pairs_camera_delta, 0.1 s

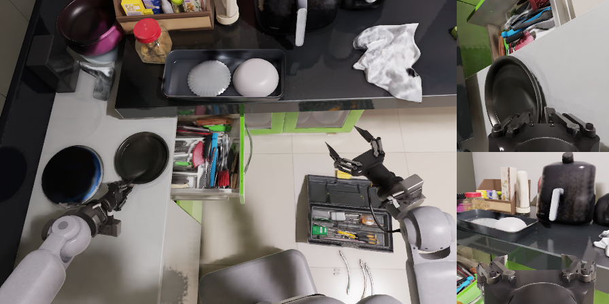R 297 -43 859, -43 -70 57, 87 -48 7, 88. L -310 97 1059, 27 -37 89, -14 90 41, 17. Camera 1004, -10 -35 -93

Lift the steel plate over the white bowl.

L: position x=-2 y=+1 z=+2 rotation rx=+0.0 ry=-0.3 rz=+0.1 grip=-9
